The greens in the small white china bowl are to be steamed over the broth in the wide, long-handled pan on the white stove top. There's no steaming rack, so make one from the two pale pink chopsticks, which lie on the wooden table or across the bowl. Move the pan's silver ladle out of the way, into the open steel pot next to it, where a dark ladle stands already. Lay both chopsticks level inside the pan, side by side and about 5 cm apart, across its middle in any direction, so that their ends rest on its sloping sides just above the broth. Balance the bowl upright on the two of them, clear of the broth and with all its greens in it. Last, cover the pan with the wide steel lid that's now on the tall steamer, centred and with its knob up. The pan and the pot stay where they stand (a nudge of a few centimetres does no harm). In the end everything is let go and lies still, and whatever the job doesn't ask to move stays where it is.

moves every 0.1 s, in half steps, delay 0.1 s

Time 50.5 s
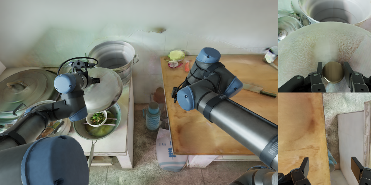C550 R550669367485599501401485508070 L426661403502569573600499499036

L482568396
L487600440
L488610468
L494616494
L491612495
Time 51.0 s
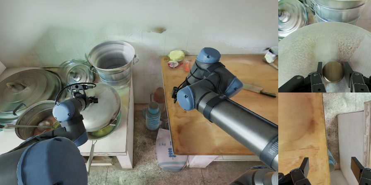C550 R550669367485599501401485508070 L423680387500568573600499500036

L490598499
L486588497
L490564499
L494550498
L500536500
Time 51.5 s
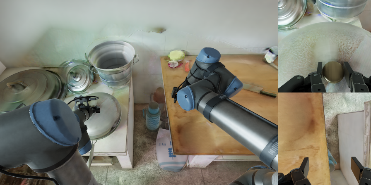C550 R550669367485599501401485508070 L421701386500568573600499500036

L500536500
L500522500
L501508498
L501498498
hold
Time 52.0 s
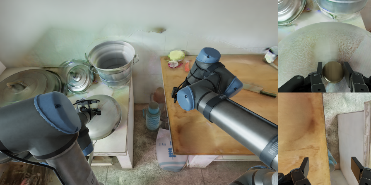C550 R550669367485599501401485508070 L421707386500568573600499500036

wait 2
L499500502
L499502502
L499504502
L498504499
L498506499
L500504500
L499506502
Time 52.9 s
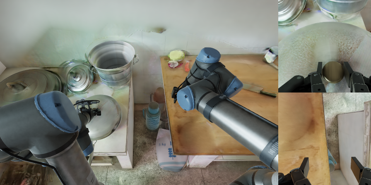C550 R550669367485599501401485508070 L421707386500568573600499500036

L500506500
L500508500
L500508500
L500508500
L500500500
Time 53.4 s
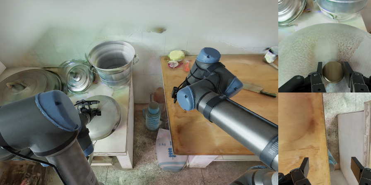C550 R550669367485599501401485508070 L421708386500567574600500500036

L500500500500500500490
L500498500
hold
hold
L501500498500500500519
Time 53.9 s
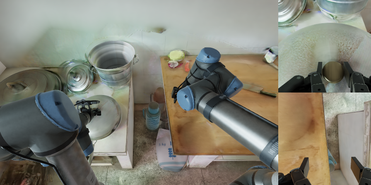C550 R550669367485599501401485508070 L421708386500567574600500500036

L501500498500500500519
L501498498500500500519
L498496499500500500512
L499474485
L500452470
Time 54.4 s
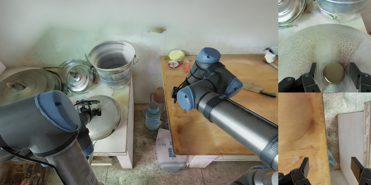C550 R550669367485599501401485508070 L421707386500567574600500500055

L501424460
L499414460
L499386461500500500511
L499368461500500500511
L501374468500500500515
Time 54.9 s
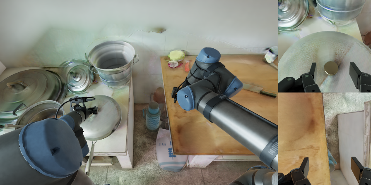C550 R550669367485599501401485508070 L421687377500568574600499500060

L498394476500500500505
L498444489
L498476495
hold
hold
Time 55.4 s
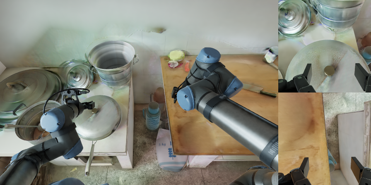C550 R550669367485599501401485508070 L421671373500568574600499500070

hold
hold
hold
hold
hold
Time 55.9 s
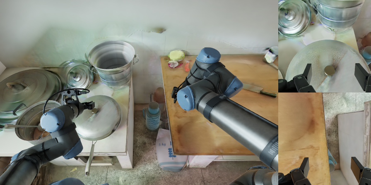C550 R550669367485599501401485508070 L421671373500568574600499500070

hold
hold
hold
hold
hold
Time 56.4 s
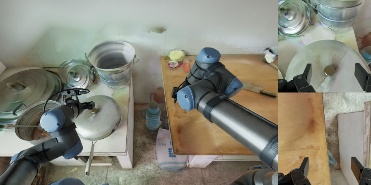C550 R550669367485599501401485508070 L421671373500568574600499500070

done
